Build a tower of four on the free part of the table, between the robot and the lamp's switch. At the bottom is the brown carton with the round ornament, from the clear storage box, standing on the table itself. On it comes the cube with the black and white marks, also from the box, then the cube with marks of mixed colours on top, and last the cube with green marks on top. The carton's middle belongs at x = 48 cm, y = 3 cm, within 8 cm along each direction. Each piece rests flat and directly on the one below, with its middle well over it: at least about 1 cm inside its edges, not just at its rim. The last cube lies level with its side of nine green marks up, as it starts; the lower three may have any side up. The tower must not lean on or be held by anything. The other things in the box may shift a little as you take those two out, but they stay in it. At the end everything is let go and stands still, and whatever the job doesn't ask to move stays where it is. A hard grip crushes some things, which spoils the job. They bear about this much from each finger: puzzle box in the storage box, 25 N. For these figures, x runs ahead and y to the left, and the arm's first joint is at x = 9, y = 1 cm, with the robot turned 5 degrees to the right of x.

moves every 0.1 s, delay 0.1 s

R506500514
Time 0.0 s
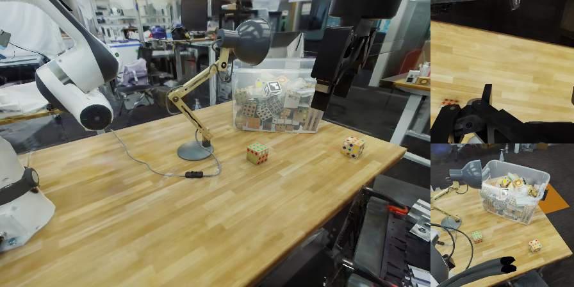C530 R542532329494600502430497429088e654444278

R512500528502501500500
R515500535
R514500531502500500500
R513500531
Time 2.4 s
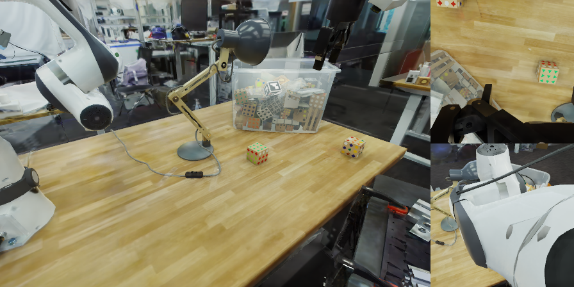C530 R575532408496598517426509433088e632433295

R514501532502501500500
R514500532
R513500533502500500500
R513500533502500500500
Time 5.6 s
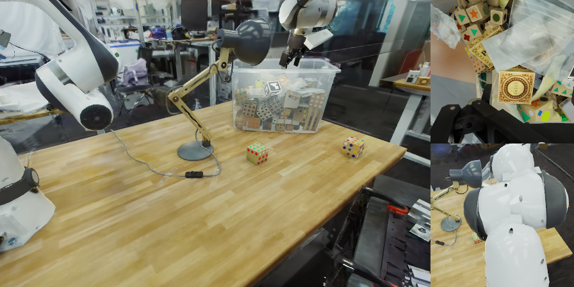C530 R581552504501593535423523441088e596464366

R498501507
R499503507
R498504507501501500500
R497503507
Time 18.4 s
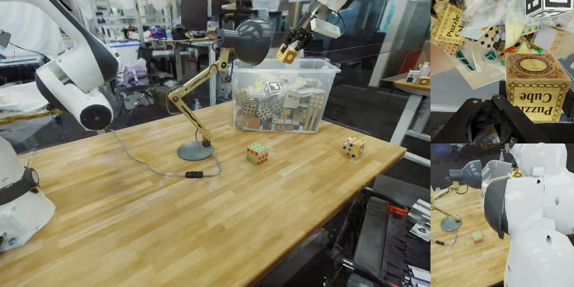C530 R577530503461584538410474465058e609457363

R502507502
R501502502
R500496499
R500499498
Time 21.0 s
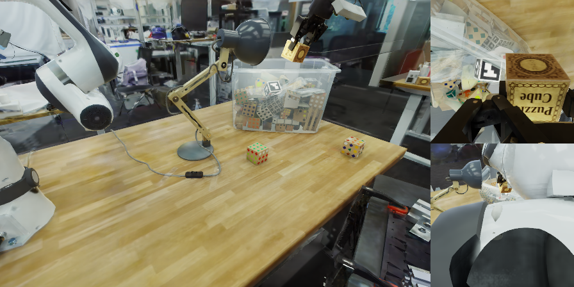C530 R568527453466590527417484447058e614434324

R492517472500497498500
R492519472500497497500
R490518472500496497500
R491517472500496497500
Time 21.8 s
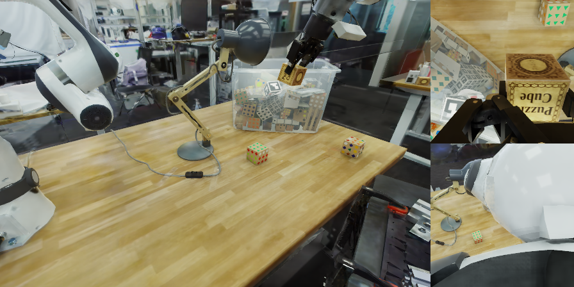C530 R561542430469593521422489438058e615432315

R492517472500497497500
R491517472500497498500
R491517472501496498500
R491518473501496498500
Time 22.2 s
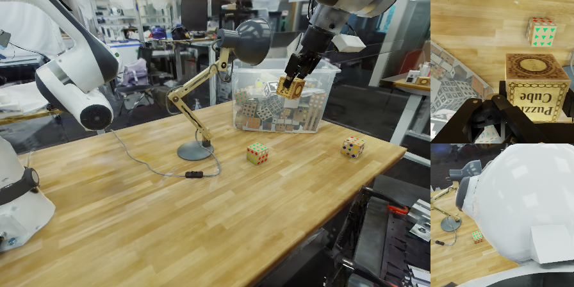C530 R557550418471594519426491434058e615432312

R491518472500497497500
R491518472500497497500
R491517472500496497500
R492518472500496498500
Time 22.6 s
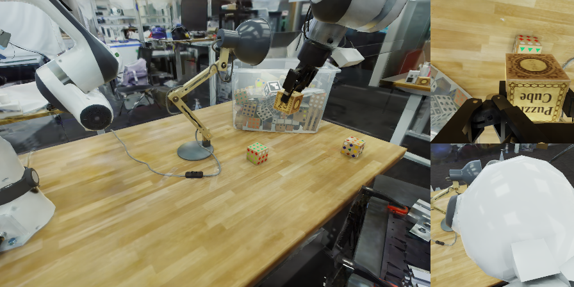C530 R553558406474595517429493430058e615432310

R492517473500497498500
R491517473500497498500
R490518472500496497500
R491518473500496497500
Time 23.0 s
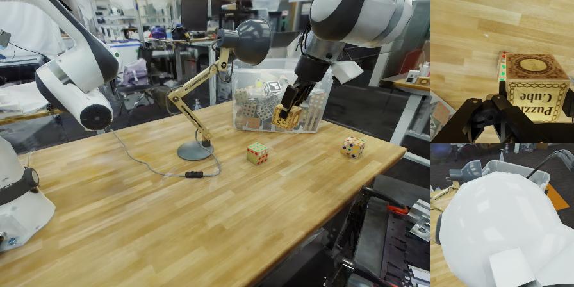C530 R549565394476596514433495426058e613432310

R491519474500497498500
R491519473500497498500
R490518473500497498500
R490518473500496497500
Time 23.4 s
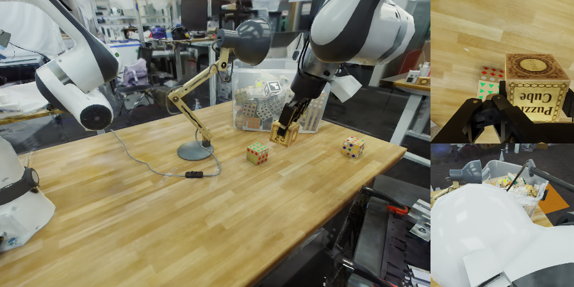C530 R545573383479597512437496422058e610432311

R491518473500496497500
R491519474500497498500
R490519474501496498500
R490519473500496498500
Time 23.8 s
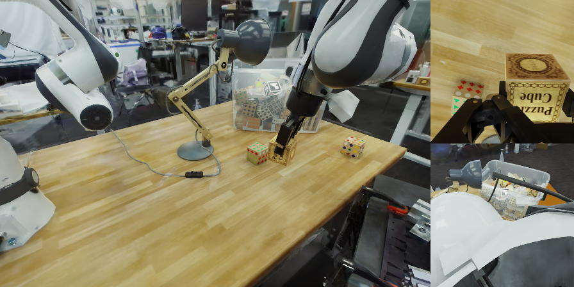C530 R541581372481598511442498419058e606433313

R492515477500497498500
R492515478500497498500
R492518475500497498500
R492518477500497498500
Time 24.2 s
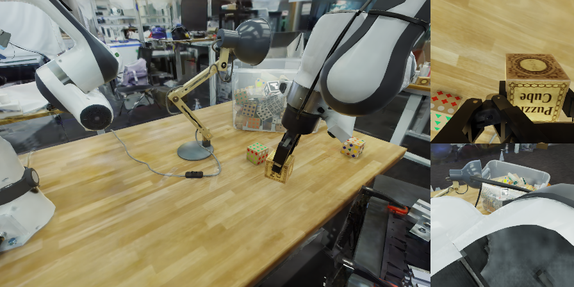C530 R538588361484598509446499416058e601435317

R494519485
R497520491501499499500
R497516494
R497514498
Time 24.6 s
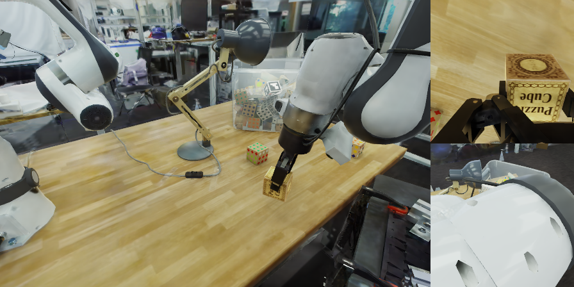C530 R536596355486599509447500415058e594438323

R500513502
R500514500
R498512498
R498508500
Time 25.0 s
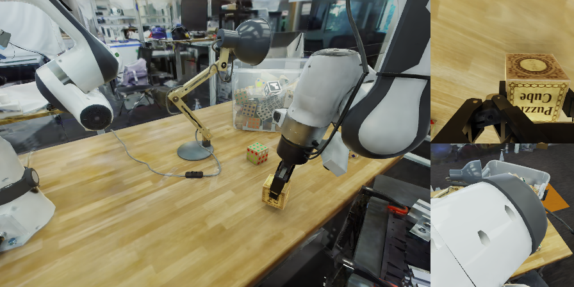C530 R536601356486599509447500415058e587441325

R500508500
R499509499
R499507499
R499506499
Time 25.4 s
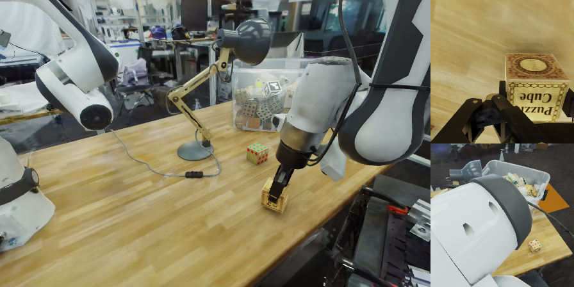C530 R536605356486599509447500415058e584443327

R499506499
R499505500
R499503499
hold
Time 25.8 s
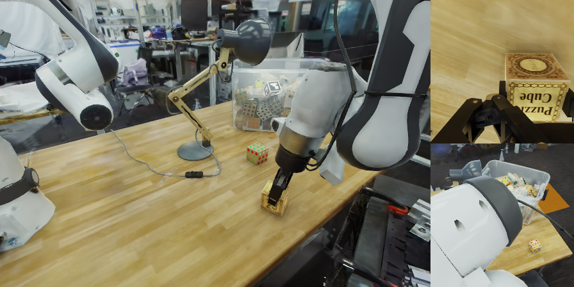C530 R536606356486599509447500415058e581445328

hold
hold
hold
R500499499500499500530
R500499500500499500530
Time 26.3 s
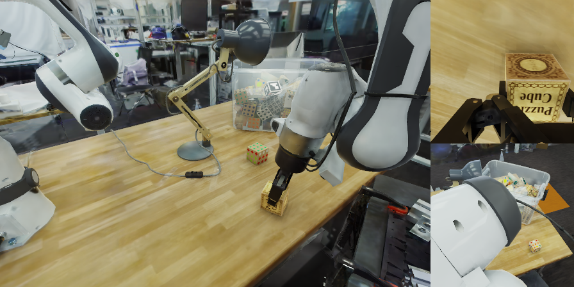C530 R536606356485598509448500415064e582445328

R500498500499500500528
R500498500499500500519
R500477500500500500511
R500457499
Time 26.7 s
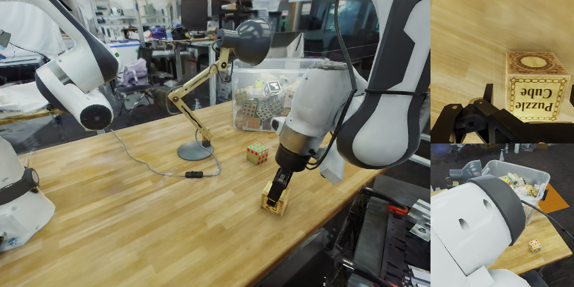C530 R536604357485598509448500415088e587442326

R505446505499502500500
R510452516498503499500
R511468526498505500500e527489473
R509472527497505500500e521493479
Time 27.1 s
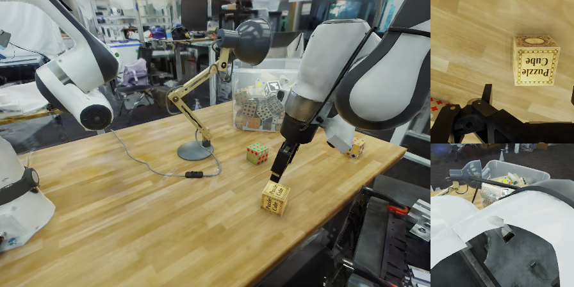C530 R539584364485599509442499418088e603434316

R511481526498505500500
R511487528498505500500
R510486528498505500500
R510484527498505500500
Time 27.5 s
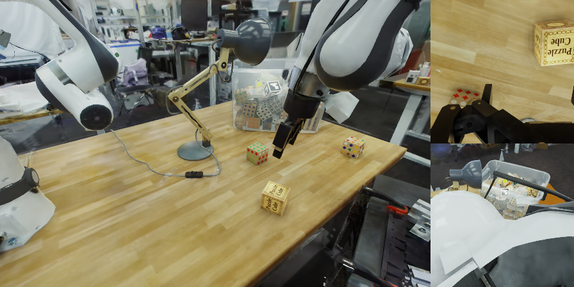C530 R543578374486599508436497423088e608433312

R510484527498505500500
R511485528498506500500
R511484528498505500500
R511484528498505500500
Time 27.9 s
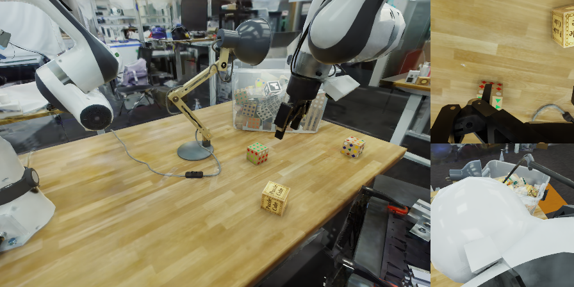C530 R547571386485599506430494429088e611432312

R511485527498505499500
R510485527498505499500
R510485528498505500500
R510485529498506500500
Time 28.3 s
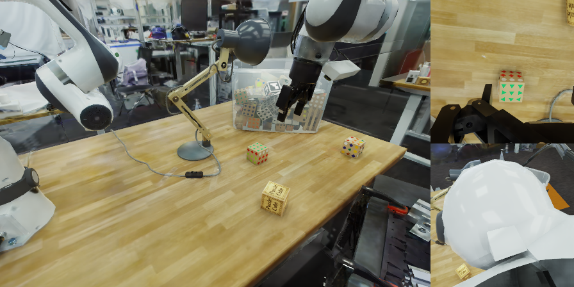C530 R552565397486599505424492435088e612432314

R511486529498505500500
R510485528498505499500
R511486529498506499500
R511486528498505499500
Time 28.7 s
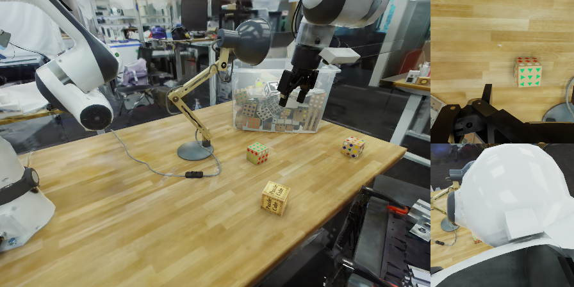C530 R556558409486599504419491443088e612433317

R511486528498505500500
R511485529498506500500
R511485528498505500500
R510485528498505499500
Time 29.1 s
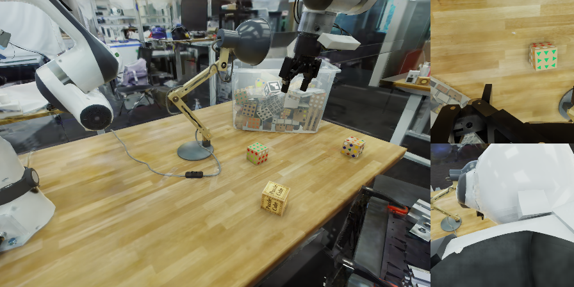C530 R561552421485599503414489450088e612434322

R510485529498506499500
R511485529498505500500
R511485529498505500500
R511485529498506500500
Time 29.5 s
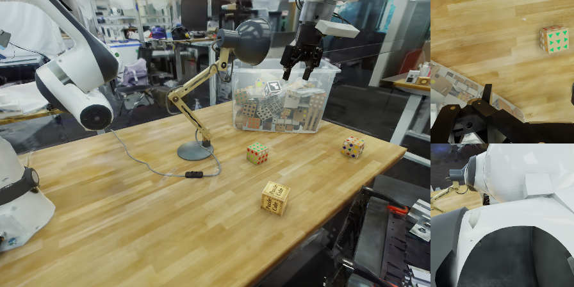C530 R565546433485599502410487458088e611435327

R510485528498506500500
R511486528498505500500
R510485528498505500500
R510485528497506500500
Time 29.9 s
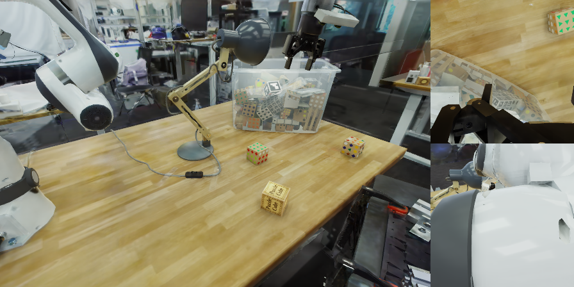C530 R570539445485599501407486466088e610438334

R509486529497506500500
R508487532498505500500
R507488531498505500500
R504492531498504500500
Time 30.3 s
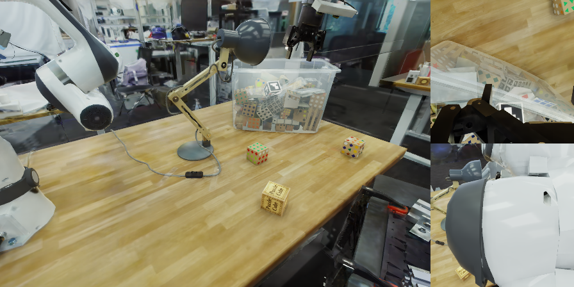C530 R573534457485599499404485475088e608442343

R501495534499503500500
R498498534499503500500
R495502533
R492504533
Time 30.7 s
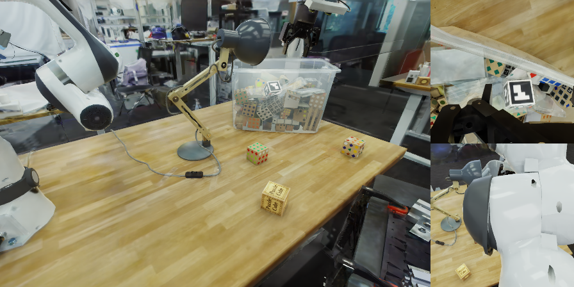C530 R572533471485599499404485478088e606450355

R491506532
R490511530
R490513528
R491514526
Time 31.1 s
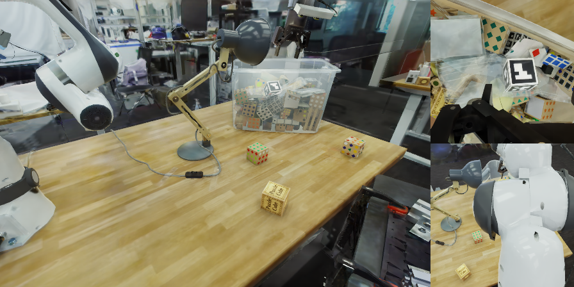C530 R568538483485599499404485478088e603461365

R495508516
R497508507
R498511502
R497515503
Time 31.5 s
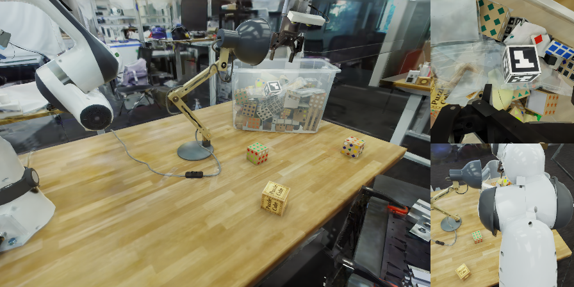C530 R566542487485599498404485478088e602469371

R498514504
R499508502
R499506502
R499507502
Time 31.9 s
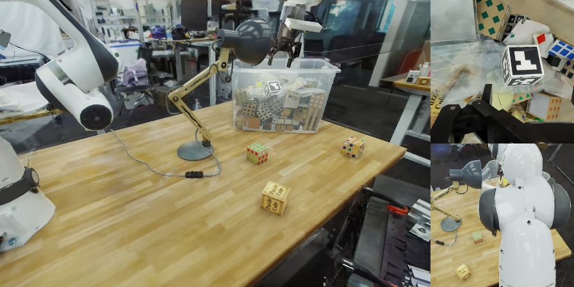C530 R565547488485599498404485478088e601471372

R499508502
R499507502
R499505502
R500503501
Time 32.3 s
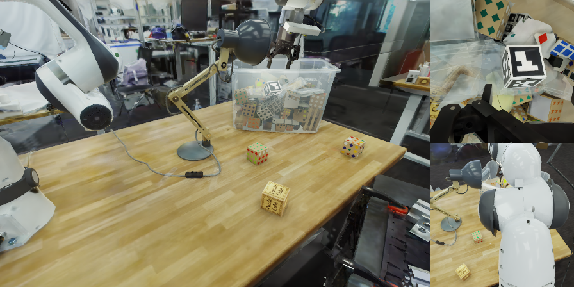C530 R564550489485599498404485478088e601472373

hold
hold
hold
R498513501498501498500
R495525501497501497500
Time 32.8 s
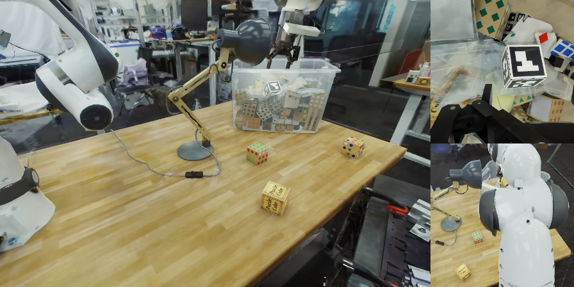C530 R564551489485599498403485479088e600474374

R494532502498500497500
R495527502499500498500
R500511501
R500511501
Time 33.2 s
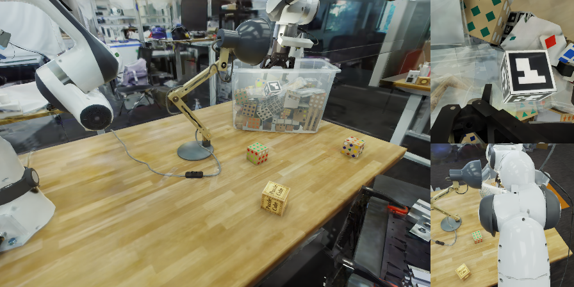C530 R562562489488599495403487480088e598480376

R500514500
R499516500
R499513500
R499508500
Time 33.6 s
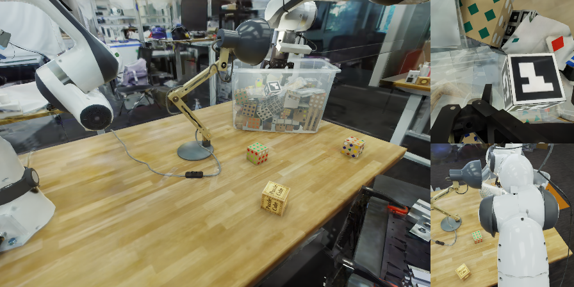C530 R561567489488599495403487480088e598481377

R500508500
R500507500
R500506500
R499506500
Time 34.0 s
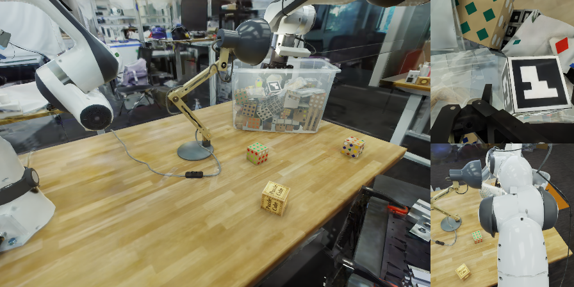C530 R561570489488599495403487480088e598482377

R499508500
R500507501
R500503501
hold
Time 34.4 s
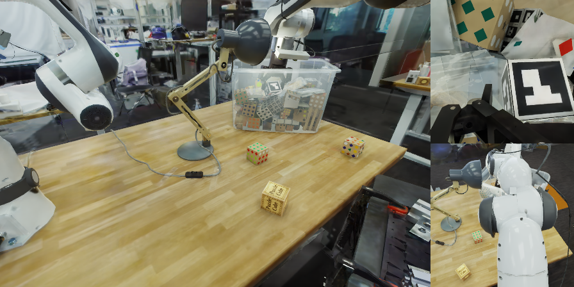C530 R561572489488599495403488480088e597483377

R500500500500499500460
R500501500500499499460
R500501500500500499460
R501500500500500500460
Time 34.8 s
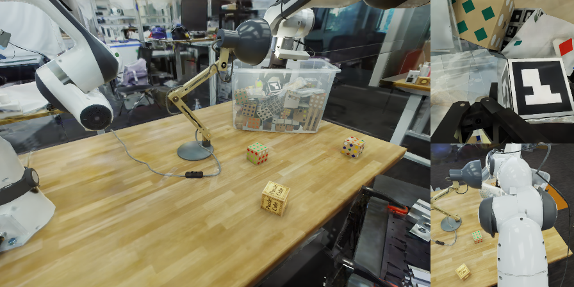C530 R561572489489599495403488479067e597483377

R501500500500500500460
R501500500500500500460
R499501500500500500460
R500501500500500500460
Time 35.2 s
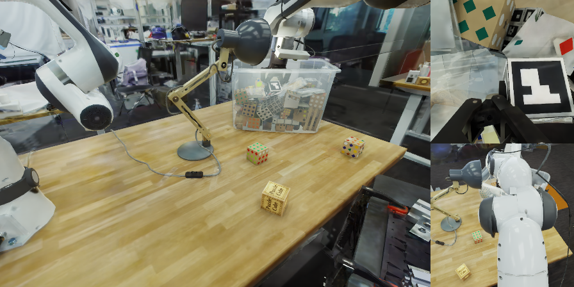C530 R561572489489599495403488479059e598482377

R502480500
R505458501
R508442501500500500460
R510444500500500500460
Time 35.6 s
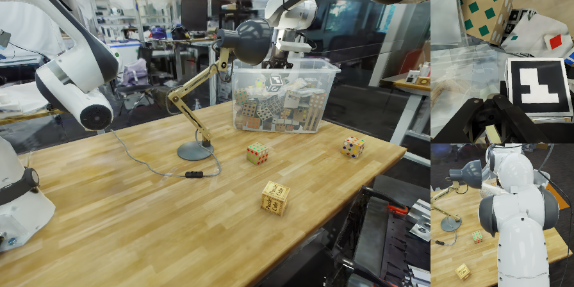C530 R562558489488599496403488479057e599480376

R509452500500500499460
R510452500
R511449493
R513451487
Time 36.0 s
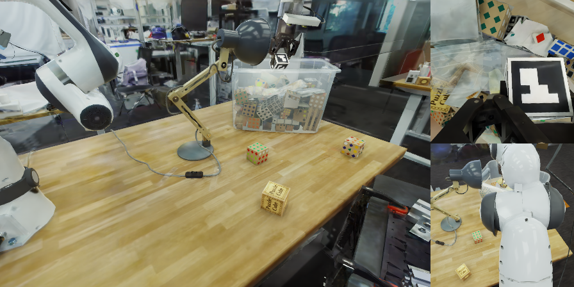C530 R566538489489599496403488479057e601473373

R511461471
R510470460
R509483457
R508490463
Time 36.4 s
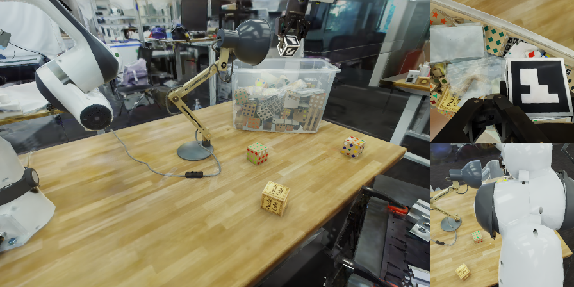C530 R570524474489599495403488479057e604458362

R507495469500499499490
R506499468499497498490
R505501466498497498490
R505504467498497498490
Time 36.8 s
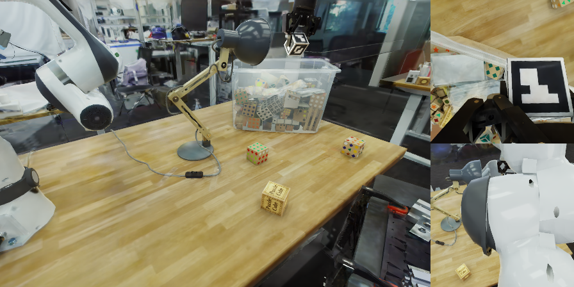C530 R572523460491599492403490476057e606446349

R505509469498496497490
R504513469498495497490
R502515470498495497490
R503515471497495497490
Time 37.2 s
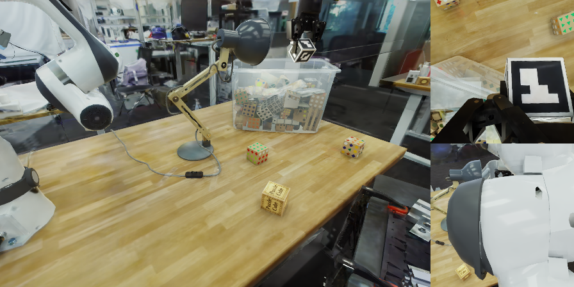C530 R574530446497599487405493469057e608441341

R504514470497494496490
R503515471497494496490
R502515471498495497490
R502515471497495497490
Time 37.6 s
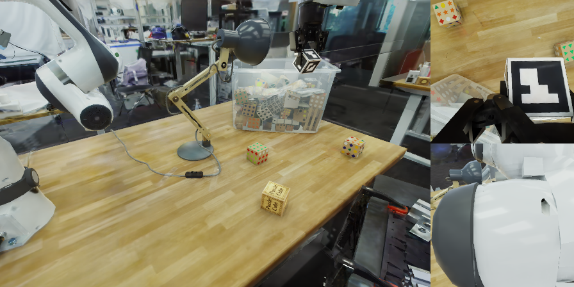C530 R574536435502598482407496462057e608439336

R503515471497494497490
R500515472497494496490
R498516471497494496490
R497516472497495496490
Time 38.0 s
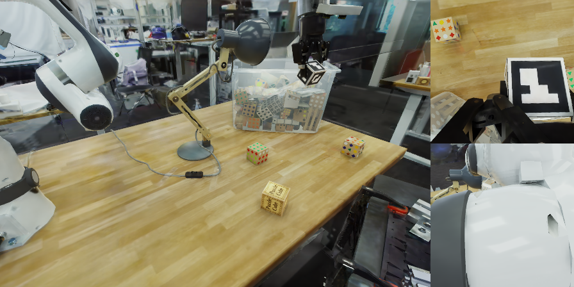C530 R574543422510597477411498454057e608437332

R494516473497495497490
R492515473497494496490
R491516474497494496490
R488516476497495496490
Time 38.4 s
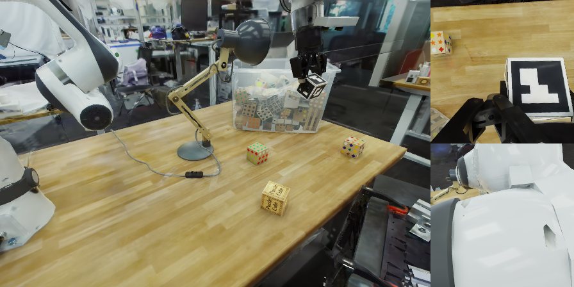C530 R571551410518595473416500446057e607437330

R487516477497495497490
R486516478497494496490
R483515478497494496490
R481515480497495496490
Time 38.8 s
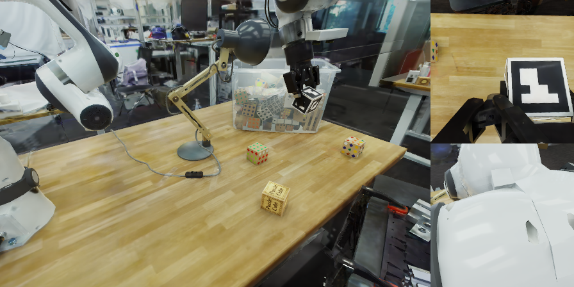C530 R565558400525592470421502439057e604438331

R482513482497496497490
R490507490499497498490
R492504494499498498490
R491504493499498498490
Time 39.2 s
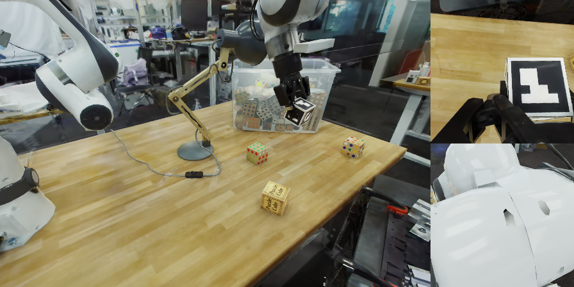C530 R559562394529590469424502435057e600439333

R489507491498497498490
R492505494
R495502497499499499490
R495501497
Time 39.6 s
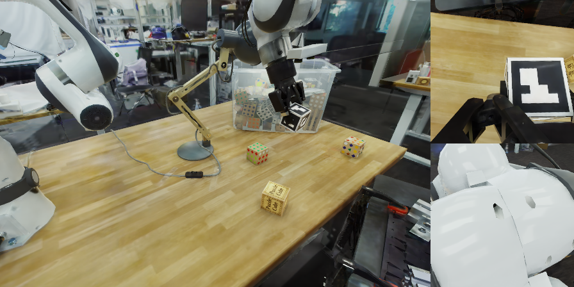C530 R555565391532589468426502433057e598440334

R494502496499499499490
R495502497
R496502497499499499490
R496501497
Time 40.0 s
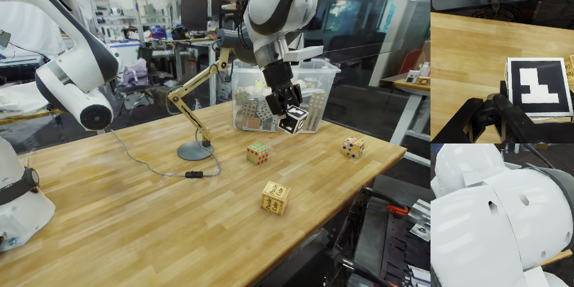C530 R553567389534588467427502432057e596441335

R497500499
R499498501
R501498501
R501498501
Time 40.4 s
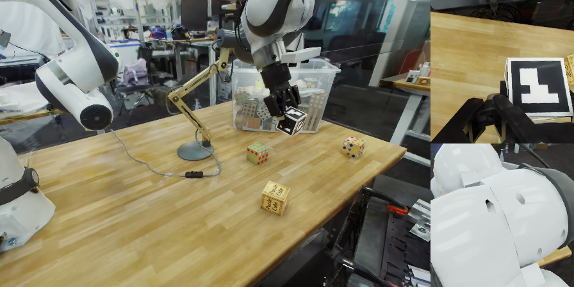C530 R552567389534588467427502431057e596441335

hold
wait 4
R495508488498497498490
R490515476497495497490
R486519471497495497490
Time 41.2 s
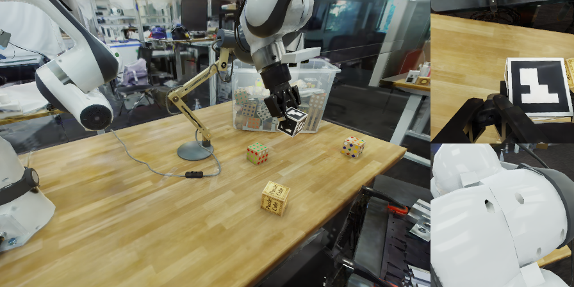C530 R550570382538586466431502428057e594442336

R487518475497495497490
R489516476496495497490
R487517475496495497490
R487517474496496497490
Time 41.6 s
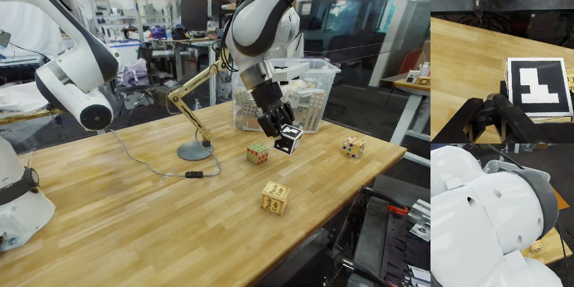C530 R546577372544582464436501423057e589445337

R487516474496496497490
R487517474496495497490
R486517475496495497490
R489516478496496497490
